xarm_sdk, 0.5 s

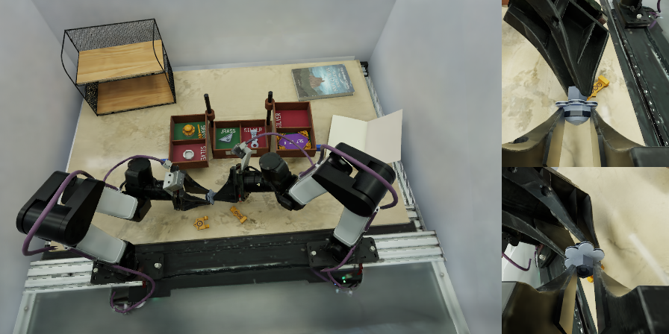R 177 39 92, 17 96 -24, 58 -29 -76, 20. L 177 75 86, -6 -99 -11, -100 6 3, 28. Camera -166 -35 902, 47 -3 -88, -8 -100 -1
right.set_servo_cartesian([177.4, 39.5, 91.6, -107.6, -37.5, 0.8])
right.set_gripper_position(189)
left.set_servo_cartesian([176.6, 74.9, 85.6, 162.6, -83.5, -76.2])
left.set_gripper_position(266)

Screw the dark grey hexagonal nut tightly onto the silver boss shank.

right.set_servo_cartesian([182.9, 39.8, 90.3, -109.1, -10.4, -7.5])
right.set_gripper_position(0)
left.set_servo_cartesian([180.4, 74.8, 86.6, 170.2, -83.5, -82.8])
left.set_gripper_position(3)
